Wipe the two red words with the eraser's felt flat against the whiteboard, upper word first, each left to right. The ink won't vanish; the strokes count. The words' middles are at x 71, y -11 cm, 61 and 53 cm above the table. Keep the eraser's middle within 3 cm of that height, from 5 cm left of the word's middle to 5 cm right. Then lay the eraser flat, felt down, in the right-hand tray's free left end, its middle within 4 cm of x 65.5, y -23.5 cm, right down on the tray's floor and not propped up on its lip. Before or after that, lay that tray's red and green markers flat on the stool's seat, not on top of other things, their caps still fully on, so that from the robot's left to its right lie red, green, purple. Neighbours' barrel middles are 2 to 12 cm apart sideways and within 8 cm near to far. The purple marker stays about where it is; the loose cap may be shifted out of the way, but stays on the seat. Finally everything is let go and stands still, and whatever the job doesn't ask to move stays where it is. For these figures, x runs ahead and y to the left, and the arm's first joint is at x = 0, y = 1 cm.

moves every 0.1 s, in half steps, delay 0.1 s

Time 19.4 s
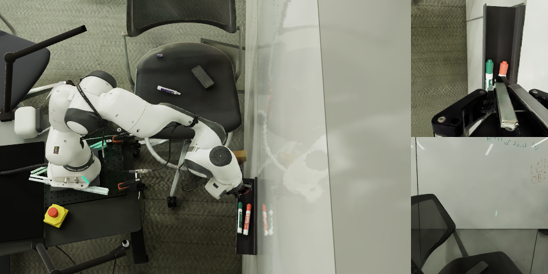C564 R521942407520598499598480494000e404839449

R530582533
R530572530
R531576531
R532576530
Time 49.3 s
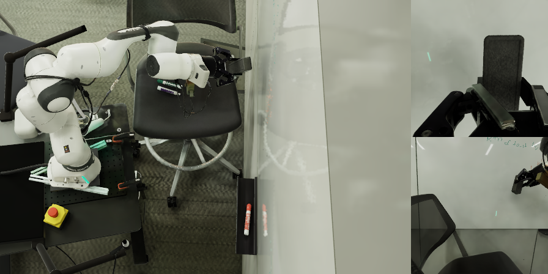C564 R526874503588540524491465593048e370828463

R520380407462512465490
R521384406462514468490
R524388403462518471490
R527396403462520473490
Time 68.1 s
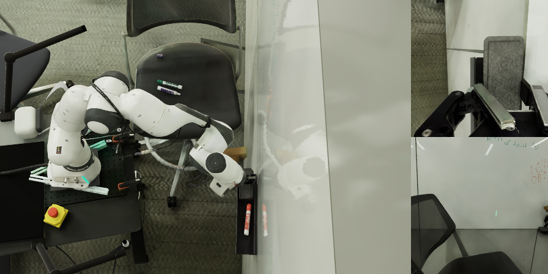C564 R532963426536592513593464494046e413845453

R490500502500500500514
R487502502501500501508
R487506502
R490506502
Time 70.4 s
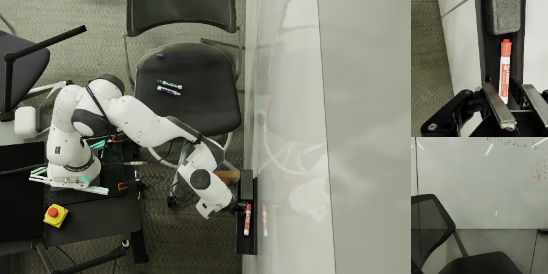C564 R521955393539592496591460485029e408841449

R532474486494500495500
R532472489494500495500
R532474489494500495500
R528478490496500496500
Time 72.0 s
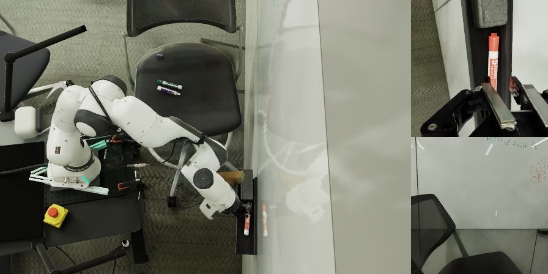C564 R526952391542591494590458486029e410843449

hold
R508518500
R517536499499498499500
R520538499
R525546499
R528546499501496496500
R528542496501496496500
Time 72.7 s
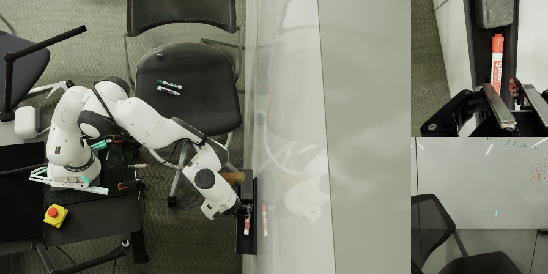C564 R527957391541591493590458486029e412845448

R524532495501496496500
R520528493501496496500
R518524495501496496500
R517522496501496496500
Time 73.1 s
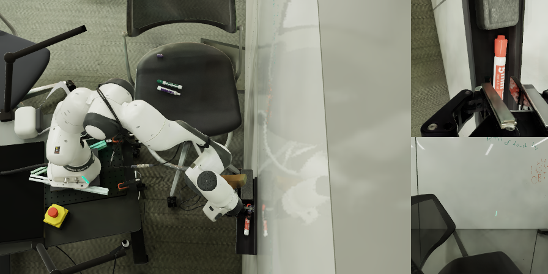C564 R529962391542591492590458486029e415847448

R517522496503496497500
R517524496503496497500
R517524496503494497500
R514520497501494496500
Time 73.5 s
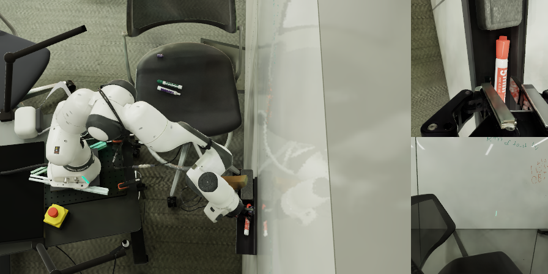C564 R529964391541591492590458486029e417849448

R514514497501496496500
R511510497
R510506498
R510506498503496497472
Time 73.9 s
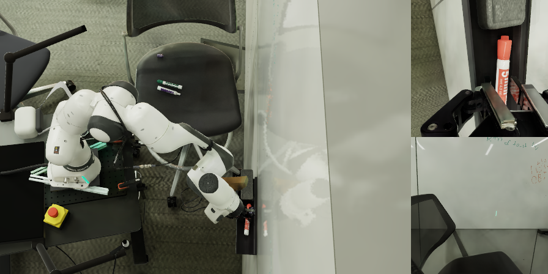C564 R530965391542591492590458487029e418850447

R510506498503496497472
R507506498501496499475
R503508500501496499483
R500506500500498500483
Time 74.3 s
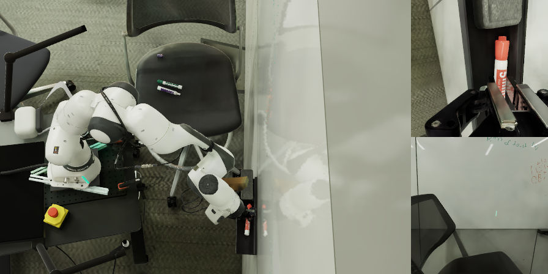C564 R531965390543590493589456487018e418850446

R499506501501498501483
R499506501
R499506501
R497506503
R497506503
R497506503
R497506503
R497506503
R497506503
R497506503
R497506503
R497506503
R497506503
R497506503
R497506503
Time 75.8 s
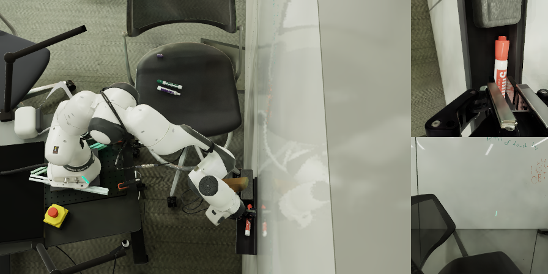C564 R532965390544590494589456488017e418850446

R497506503
R497506503
R497506503
R493480499
R490454493
R470412500
R452370505
R431364548
R408374595
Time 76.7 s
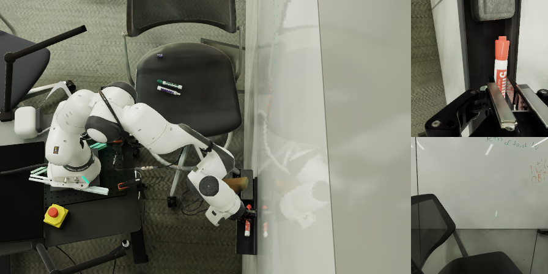C564 R530956389542590494590457490017e413846447

R394410636501500499490
R387440659501496501490
R392464662499490501490
R399478660497484500490
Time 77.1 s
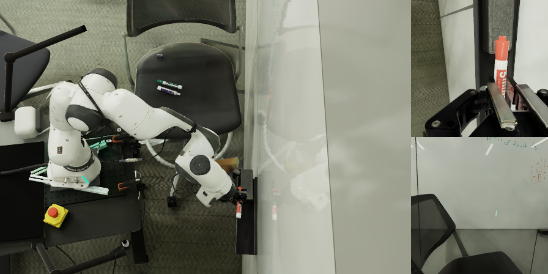C564 R521948405540592496591460493017e401837452

R409488655496478502490
R416492654494474500490
R423494655494472500490
R428494656496472499490
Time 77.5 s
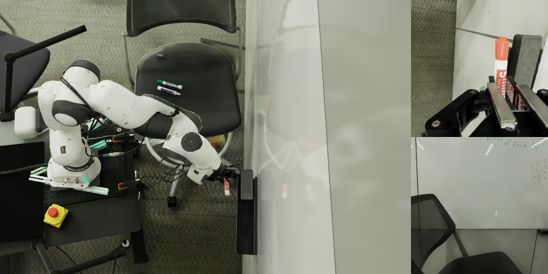C564 R509951431534594499594466509017e390832455

R432494657496470499490
R433492656496470499490
R435492654496470499490
R435494654497470500490
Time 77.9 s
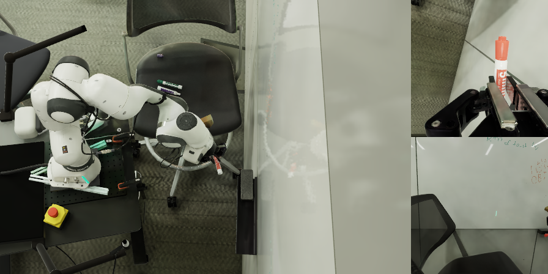C564 R500955454529596502592471527017e385830457

R434496652497470500490
R433496650496470502490
R434496649494470503490
R434496649496470504490
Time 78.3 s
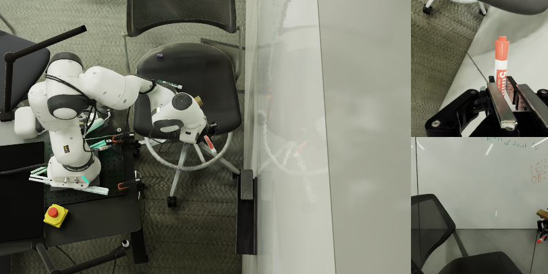C564 R494958475526597504587475542017e383830460

R433496647496470504490
R436498644496470504490
R438502644495470506490
R441506644495470506490
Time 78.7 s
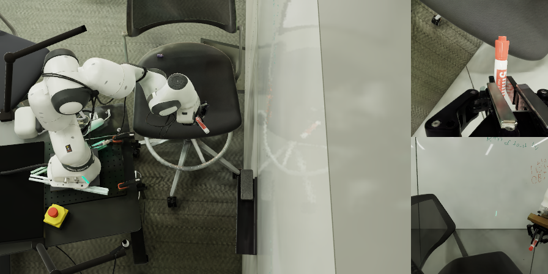C564 R485961498520598506579480557017e382830464

R447508644493470505490
R454508645493470505490
R457510648492470506490
R461510649492472506490
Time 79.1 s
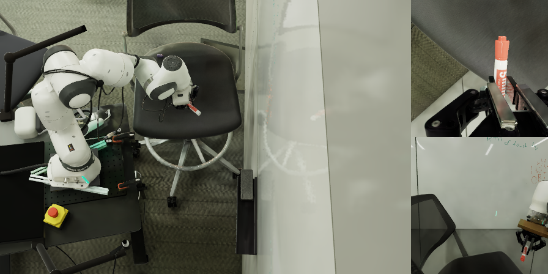C564 R474965522513599506567487573017e385831470

R463510650492472506490
R464510652493470505490
R464512652493470505490
R466512650493470505490
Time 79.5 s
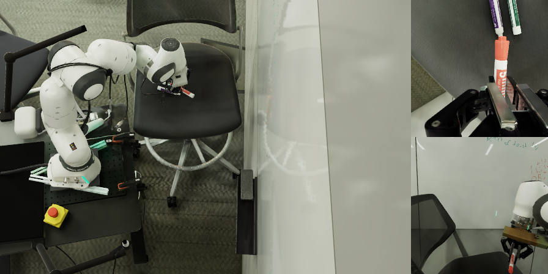C564 R465969545506600505554493584017e390835478

R466512650492470506490
R467514652492468506490
R474532641493470505490
R480552631493472502490
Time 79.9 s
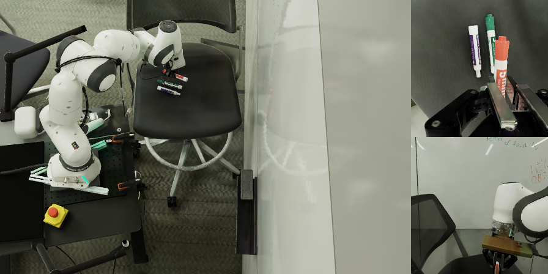C564 R457973566500600502540498592017e397841488

R494582595494480500490
R506602568496486499490
R514594538498492496490
R519578523501496493490
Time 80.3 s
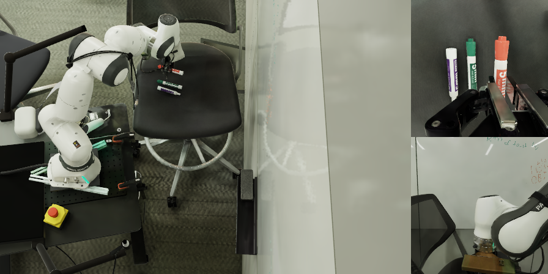C564 R453988577495600499532503595017e404850498

R521550516504498490490
R519530512502498489490
R518512513502498489490
R516504515502498489490
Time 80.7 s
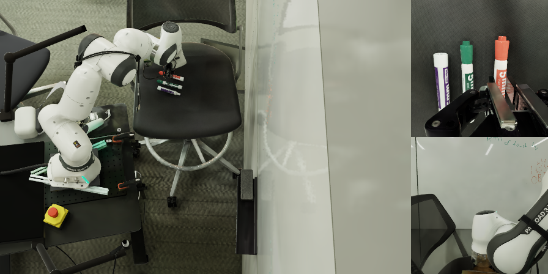C564 R454998577494600498531503595017e408856501

R518498516502498489490
R518498516502500489490
R518496516504500490490
R518496516504500490490
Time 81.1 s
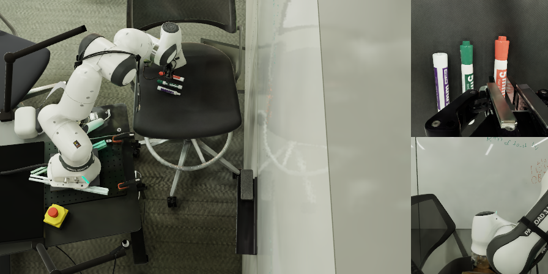C564 R454998577495600498531503595017e408856502

R516496515504500490490
R516496515504500490490
R515498514504500490490
R510498509502500491490
R504498504
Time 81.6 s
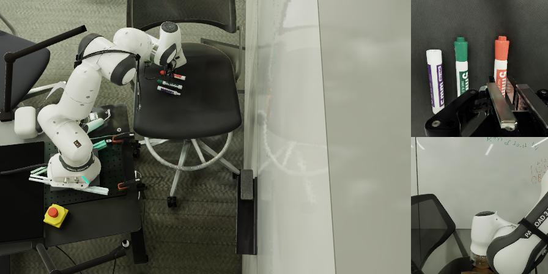C564 R456998579499600500530501595017e408857503

hold
hold
R498498496
R498498496
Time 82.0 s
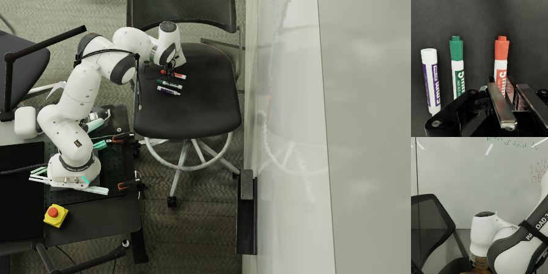C564 R456998579500600500530500595017e407857503

R498498496
R498498496
R498498496
R498498496
R498498496
R498498496499500501514
R498498496499500501514
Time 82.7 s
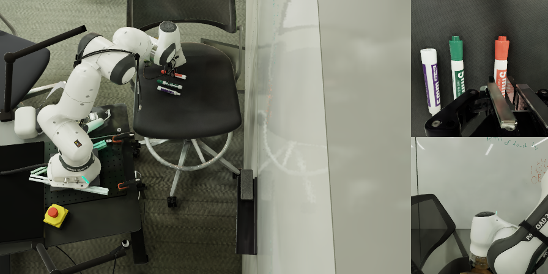C564 R456998579500600500531500595017e407857503

R498498496499500501514
R497498494499500501506
R494496497
R494496497
